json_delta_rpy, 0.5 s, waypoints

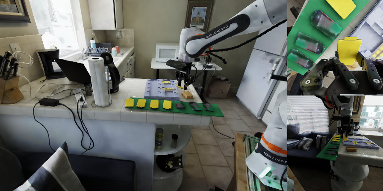R 487 -129 102, 0 -4 -100, 91 -41 2, 48. Camera 225 698 460, 50 -74 -45, -83 -56 1

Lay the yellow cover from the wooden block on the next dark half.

{"arm": {"position": {"x": -17.3, "y": 33.9, "z": -29.8}, "rotation": {"roll": -16.5, "pitch": 8.5, "yaw": 31.2}, "grip": 0.09}}
